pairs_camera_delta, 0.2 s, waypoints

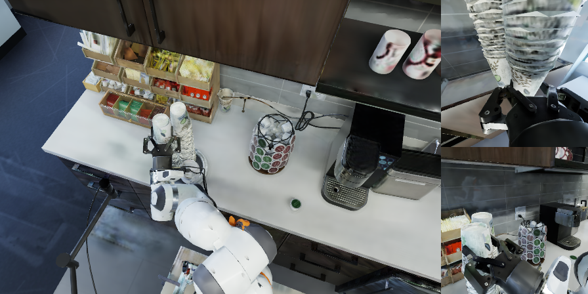R -224 -73 1165, -4 -98 17, -100 2 -9, 71. Camera 1337, 0 -52 -85

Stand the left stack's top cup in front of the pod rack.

position x=+4 y=+5 z=+8 rotation rx=-1.4 ry=+0.7 rz=+0.1
